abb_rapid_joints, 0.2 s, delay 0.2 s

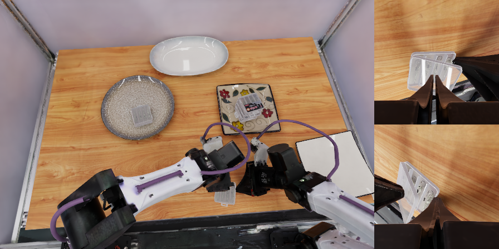R joints 24 74 21 -7 -29 23, 168 -131 15, 20 62 -76, 23 -78 -58, 0. L joints -60 111 73 -31 4 -67, 169 -80 38, 11 -34 -93, 8 -93 35, 0. Camera 50 43 795, 40 -1 -91, -2 -100 0
T_ROB_R: MoveAbsJ [24.1,73.9,21.0,-6.6,-29.2,22.8], vmax, fine, tool0;
T_ROB_R: g_MoveTo 0.0;
T_ROB_L: MoveAbsJ [-60.4,110.8,73.0,-31.3,3.7,-66.6], vmax, fine, tool0;
T_ROB_L: g_MoveTo 0.0;

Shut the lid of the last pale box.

T_ROB_R: MoveAbsJ [23.5,72.3,20.9,-8.7,-27.9,21.7], vmax, fine, tool0;
T_ROB_L: MoveAbsJ [-60.8,115.1,75.0,-28.6,2.3,-67.6], vmax, fine, tool0;
T_ROB_L: g_MoveTo 0.1;
